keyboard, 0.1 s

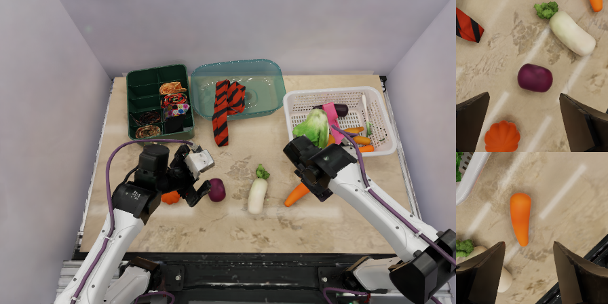R 242 767 217, 41 87 27, 60 -4 -80, 60. L -95 737 226, 66 63 41, 53 0 -85, 85. Camera 921, -2 92 38, 100 2 0

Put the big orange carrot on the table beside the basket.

R> r1
